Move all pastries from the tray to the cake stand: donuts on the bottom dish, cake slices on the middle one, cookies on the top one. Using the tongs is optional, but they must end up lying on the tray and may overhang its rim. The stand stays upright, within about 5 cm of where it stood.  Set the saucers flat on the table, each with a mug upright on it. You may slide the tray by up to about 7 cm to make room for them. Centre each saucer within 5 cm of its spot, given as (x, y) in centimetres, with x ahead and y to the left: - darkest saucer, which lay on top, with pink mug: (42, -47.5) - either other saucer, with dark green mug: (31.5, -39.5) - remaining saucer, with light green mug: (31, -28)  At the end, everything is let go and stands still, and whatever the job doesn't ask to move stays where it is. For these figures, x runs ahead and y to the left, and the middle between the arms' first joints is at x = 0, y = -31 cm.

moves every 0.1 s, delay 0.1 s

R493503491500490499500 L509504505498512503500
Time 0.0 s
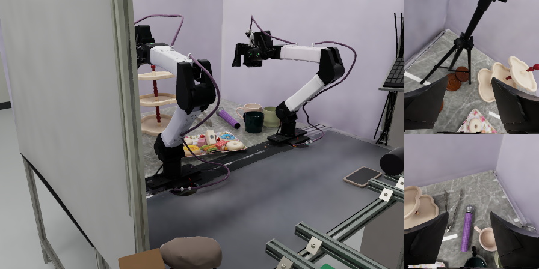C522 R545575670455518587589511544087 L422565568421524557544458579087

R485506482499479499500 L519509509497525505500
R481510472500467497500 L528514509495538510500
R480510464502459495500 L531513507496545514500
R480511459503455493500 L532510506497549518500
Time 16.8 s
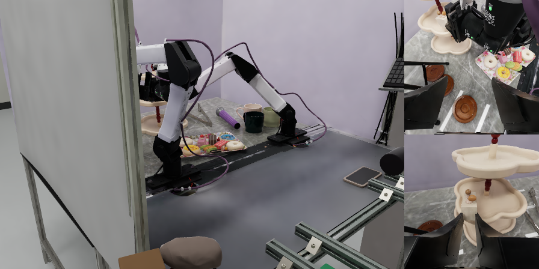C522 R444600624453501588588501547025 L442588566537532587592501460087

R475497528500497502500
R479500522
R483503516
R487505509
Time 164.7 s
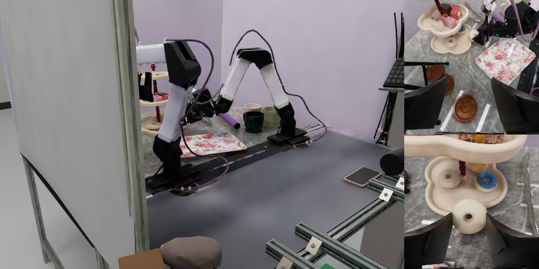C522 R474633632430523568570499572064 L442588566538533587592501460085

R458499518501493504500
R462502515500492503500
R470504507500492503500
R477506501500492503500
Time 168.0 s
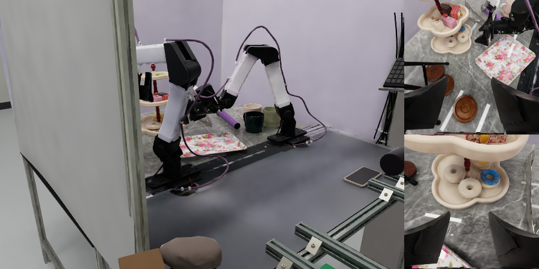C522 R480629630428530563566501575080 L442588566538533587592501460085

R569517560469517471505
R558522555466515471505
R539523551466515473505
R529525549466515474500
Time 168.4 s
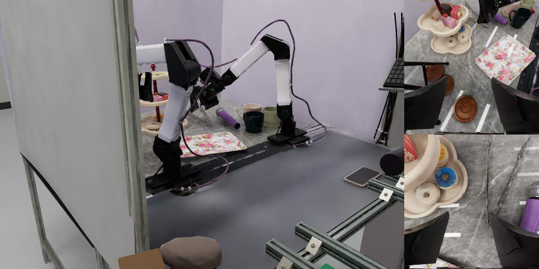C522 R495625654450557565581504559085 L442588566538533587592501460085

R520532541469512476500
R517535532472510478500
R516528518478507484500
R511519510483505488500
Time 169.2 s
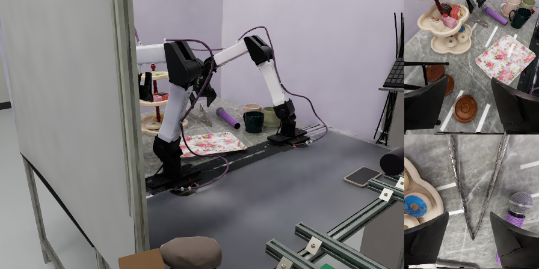C522 R496630678474583550590503543086 L442588566538533587592501460085

R509507490495502496500
R508506491496501496500
R506505494497501497500
R504504496498501498500
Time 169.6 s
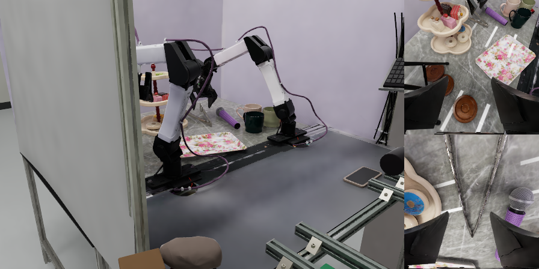C522 R498631676476585548591502542086 L442588566538533587592501460085

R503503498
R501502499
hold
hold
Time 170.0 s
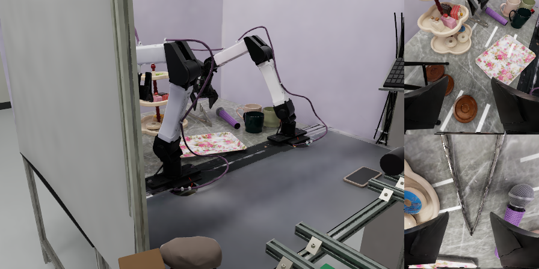C522 R499632675478586546591502541086 L442588566538533587592501460085

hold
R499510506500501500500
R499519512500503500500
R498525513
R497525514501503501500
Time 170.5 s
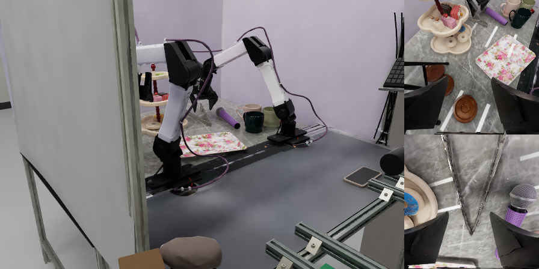C522 R499634675479587545591501541086 L442588566538533587592501460085

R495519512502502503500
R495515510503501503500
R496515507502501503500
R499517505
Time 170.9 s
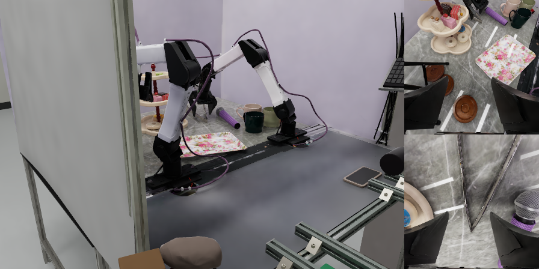C522 R498641678480587545592501539086 L442588566538533587592501460085

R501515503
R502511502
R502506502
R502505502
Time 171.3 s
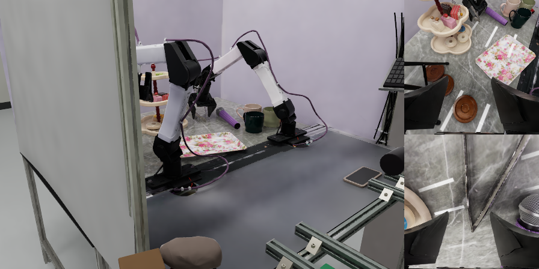C522 R497644679480587546592501539086 L442588566538533587592501460085

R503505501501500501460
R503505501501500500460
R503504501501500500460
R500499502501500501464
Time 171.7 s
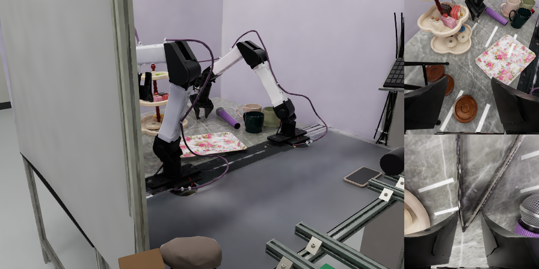C522 R498646679480587546592501538046 L442588566538533587592501460085

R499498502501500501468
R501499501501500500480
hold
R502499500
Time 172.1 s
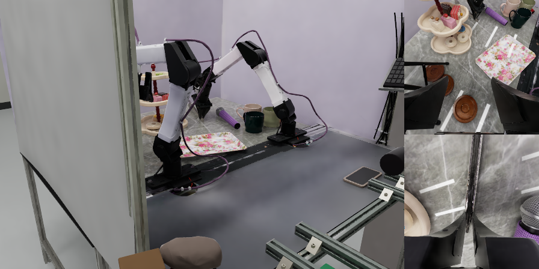C522 R497646679479586547592502538015 L442588566538533587592501460085

R502499499
R502499499
R503490499
R503481498
R503468499
R502456499
R500451501
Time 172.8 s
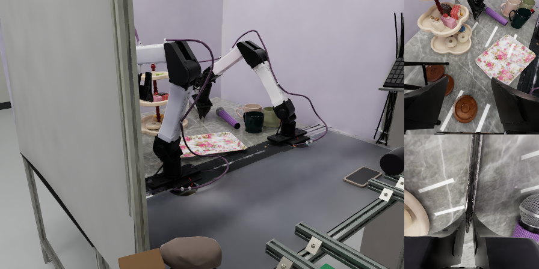C522 R498646679480586546592501538015 L442588566538533587592501460085

R495448504502500503500
R495456504503500503500
R495466504502500503500
R496473503502500503500
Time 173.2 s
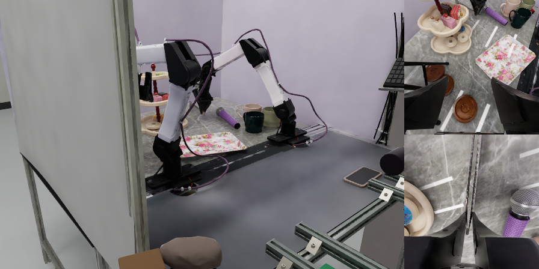C522 R499639678482587545592500538015 L442588566538533587592501460085

R495476504502500503500
R495477504503500503500
R495476504503500503500
R494478504503500504500
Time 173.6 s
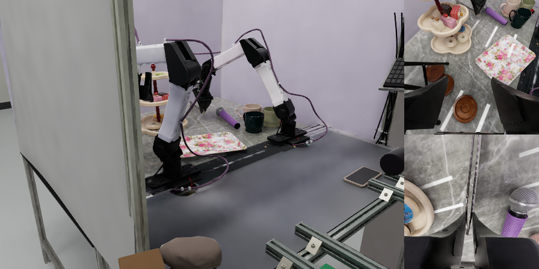C522 R499637678482588544592499538015 L442588566538533587592501460085

R495482504503500503500
R496489503502500502500
R499497501
R500503500
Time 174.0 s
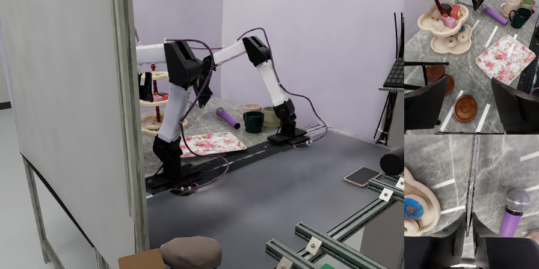C522 R498631679479586547592502538015 L442588566538533587592501460085

R501505500
R501505500
R501505500
R501505500
R501505500
R501505500
R501505500
R501505500
R501504483500492500500
R500504466501483500500
R502504440501472500500
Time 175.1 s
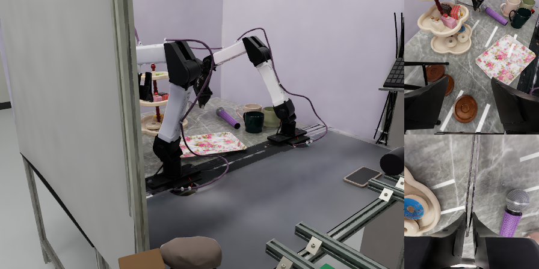C522 R499632679479586547592501540014 L442588566538533587592501460085

R497495418501462503500
R491488406501456507500
R488486404500454509500
R488489406499455509500
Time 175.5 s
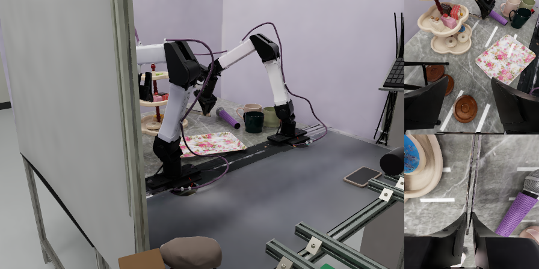C522 R503634655469587538574497567014 L442588566538533587592501460085

R489494406498455508500
R492497404498455507500
R493498397496452506500
R494499393495452505500
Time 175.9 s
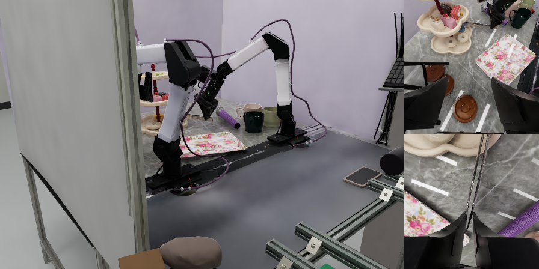C522 R502632630454585525542496590016 L442588566538533587592501460085

R497499400495454505500
R498501405494456504495
R500504403492455503494
R502510425493465502495
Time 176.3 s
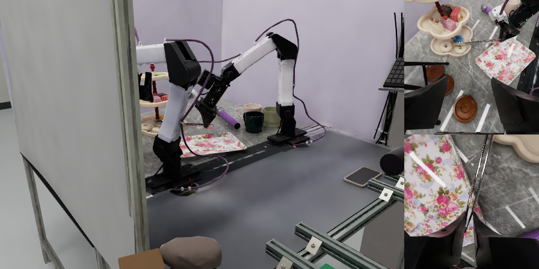C522 R501632603446584505503496600016 L442588566538533587592501460085

R503516443494473502500
R502524465495483501500
R501531478496489500500
R501531487496493500500
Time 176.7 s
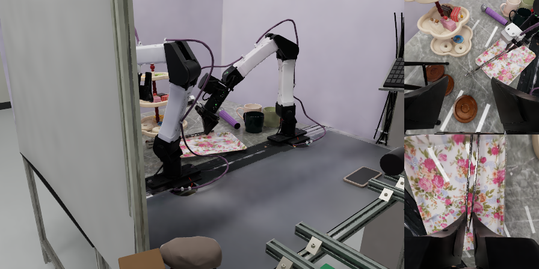C522 R502634588445583490479498598014 L442588566538533587592501460085

R502528489496495499500
R502519489496496500500
R502513489496496500500
R503510489496496499500
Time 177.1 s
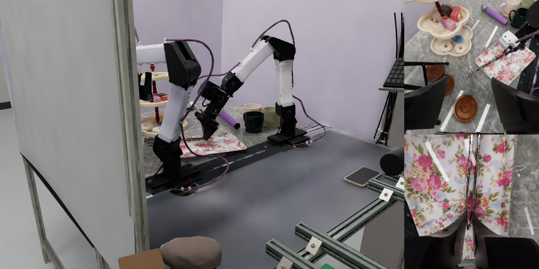C522 R501640588445583489478498598014 L442588566538533587592501460085

R504510489496496499500
R504510489496496498540
R504510489496496498540
R504509490496496498540
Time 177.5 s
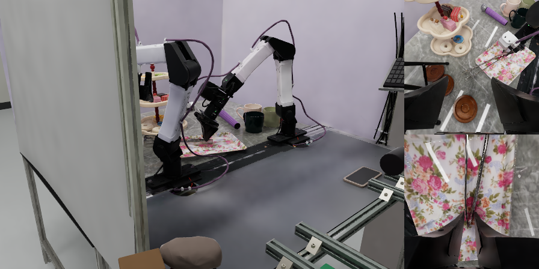C522 R501640588445582489478498597023 L442588566538533587592501460085

R504506493497497499536
R502503497498498499531
R500500499499499500519
hold
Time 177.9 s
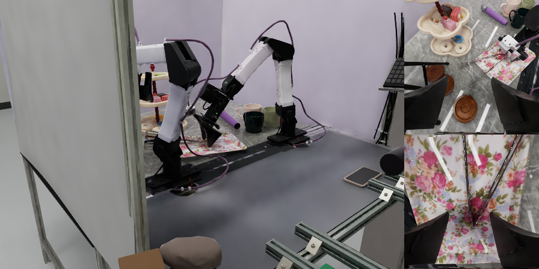C522 R503642585446583484474502597086 L442588566538533587592501460085

hold
hold
R499499502
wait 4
R497488500501501499495
R495476498501501498495
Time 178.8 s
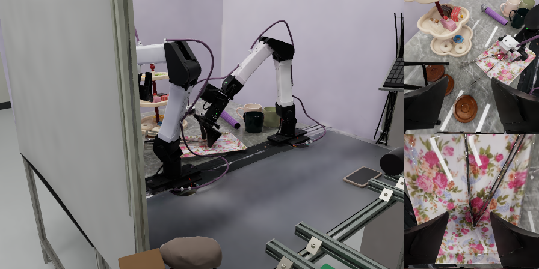C522 R502642585447583484474502596086 L442588566538533587592501460085

R480471494501499497478
R467471490501499498482
R459482486501498496468
R461496485502496493480
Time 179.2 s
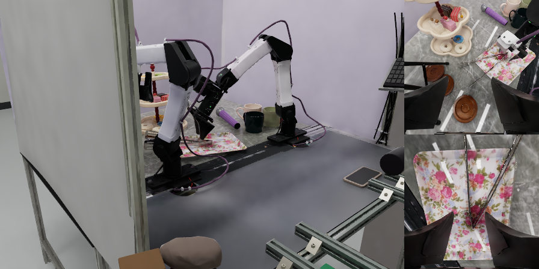C522 R493634583445582483473502596063 L442588566538533587592501460085

R471503486503496491476
R479503488502496492489
R493500492502497494493
R501498496501498496500
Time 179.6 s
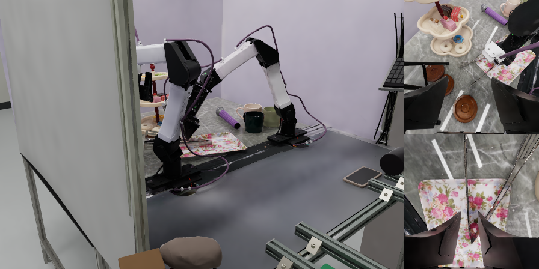C522 R481634580449584484471501596037 L442588566538533587592501460085

R505498497501498497500
R505497497
R503497496
R503496496
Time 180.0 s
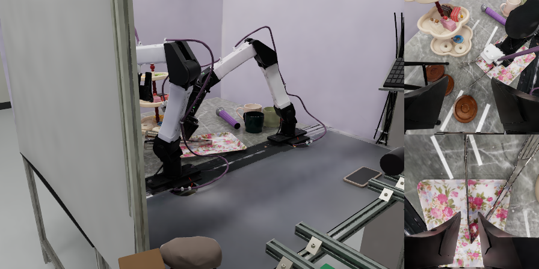C522 R481635580451586484470501596037 L442588566538533587592501460085

R502496496
R500496498
R500497499
hold
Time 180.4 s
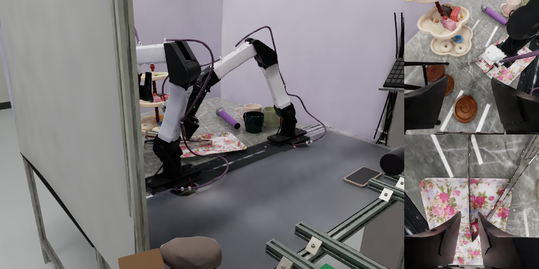C522 R482634579452586484469501595037 L442588566538533587592501460085

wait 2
R498506500
R496513499
R495519499
R493525498
R494527498
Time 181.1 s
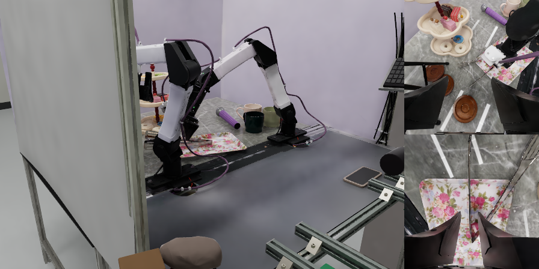C522 R482635579452586484469501595037 L442588566538533587592501460085

R495527499
R498520499
R500516500
R502513500500501500463
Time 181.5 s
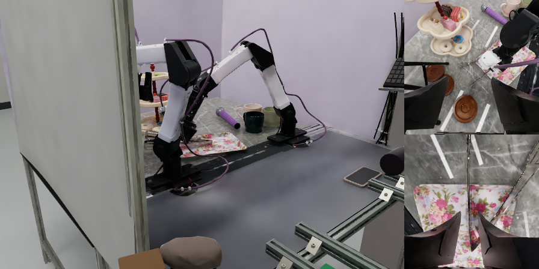C522 R479640578452586483469501595037 L442588566538533587592501460085

R503512500500501500463
R503513500500501499476
R504513501
R504513501
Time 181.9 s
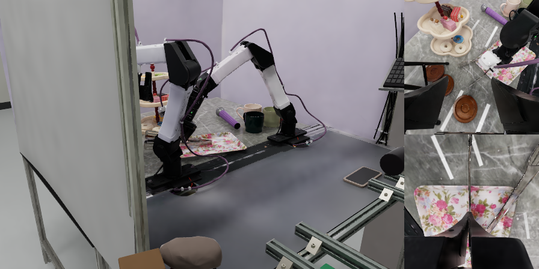C522 R479640578451585483469501595003 L442588566538533587592501460085

R504512501
R511509501
R517506501
R527506500500498497498
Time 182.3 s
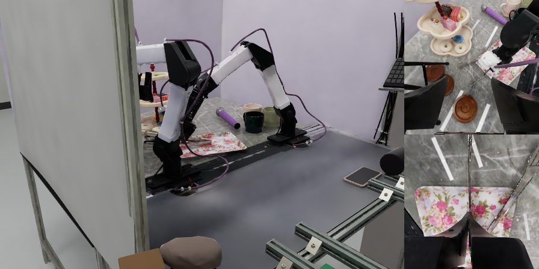C522 R478640578449584483469501595003 L442588566538533587592501460085

R537506499501495496498
R547506498501493494498
R551506498502491493498
R551505498502490493498
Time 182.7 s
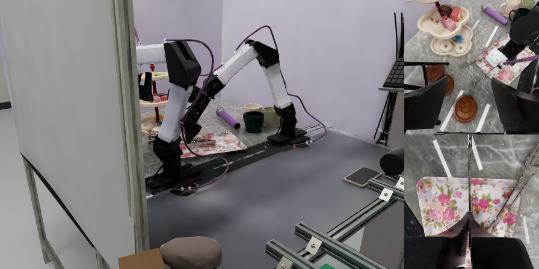C522 R485640577447583481467500594003 L442588566538533587592501460085

R550505499502490493498
R549505499501490493498
R548506498501490493498
R542509499501492493498
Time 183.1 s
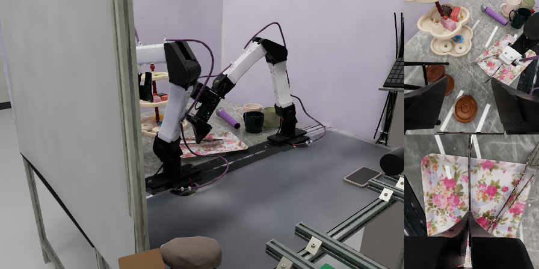C522 R495640577449583478459499591003 L442588566538533587592501460085

R535512499501494493498
R528513500501496492498
R524513501501497491498
R524513501501497490498
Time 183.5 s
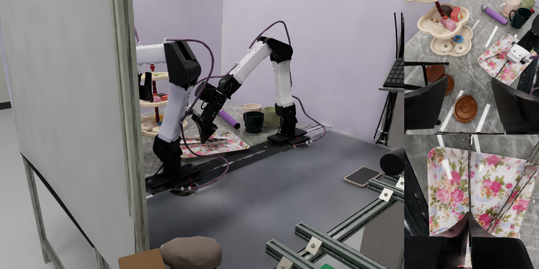C522 R499639576448582476456499590003 L442588566538533587592501460085

R524513501501497490498
R524513501501497490532
R524513501501497490532
R522511501501498491527
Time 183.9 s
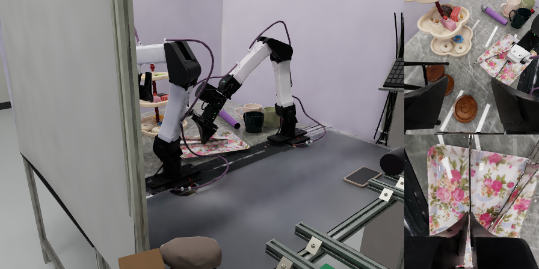C522 R501641576451583475455500589019 L442588566538533587592501460085

R505499501
R493493500
R490492500500501504500
R489492500500501504500
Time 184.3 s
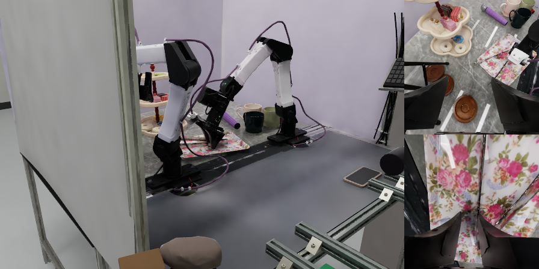C522 R508644576459588475453503588034 L442588566538533587592501460085

R489492500500501504500
R489492500500501504500
R490493500500501504500
R493495501500501503500
R495497501
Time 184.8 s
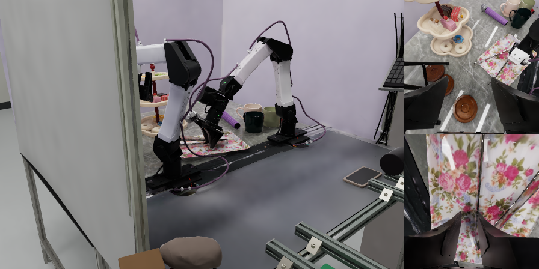C522 R506643576458587475453503588034 L442588566538533587592501460085

R496497501
R496497500
R496498500
R497498501
R498499501
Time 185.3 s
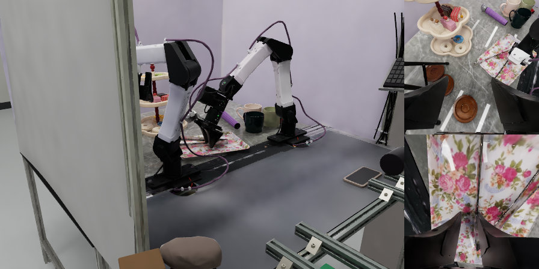C522 R506643576457586475453503588034 L442588566538533587592501460085

hold
hold
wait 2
R501491504 L489508509501499508495
R501481507500500498500 L477517519502498515495
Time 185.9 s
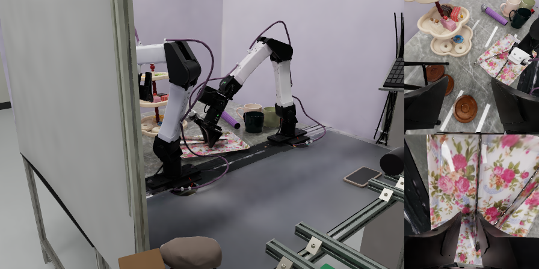C522 R505642576456586475453502589034 L442588566537533587592502460085

R505464513500501500500 L468535530500498523488
R510449519500503502500 L462549539498497528488
R529449536499508505509 L460559544496496530488
R544455551499512507509 L457563545496495531488
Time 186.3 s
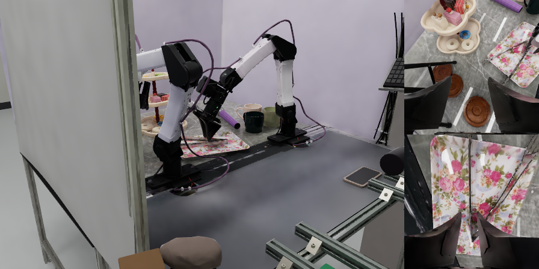C522 R503632579451584476456500590035 L437599573533538586590516459071

R557468564499515507513 L457565545495494529488
R565481568500516504507 L458565544495494528488
R565486563499514502512 L465557538496495524488
R563488557498511501508 L471549532496496521488
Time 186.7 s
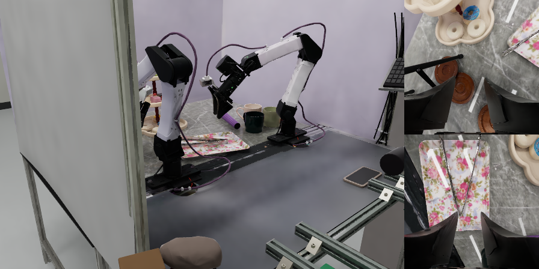C522 R513616596435574483471496596048 L432618583525550583585529457057

R563489552496507502512 L476535523498496517488
R562490546495504502507 L481526518498496514488
R559491543494503503511 L486514511499497511488
R555490538493501504507 L490507508500498508488
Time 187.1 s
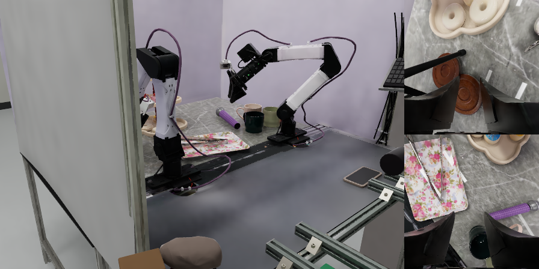C522 R531603622423564501494491599062 L427632591517558580581538455038

R550486538492502507512 L493503505500498506491
R545476539493502511508 L495503503500499505495
R541471541494503513512 L496503503500499504500
R538472542493504514507 L498504502500499503500
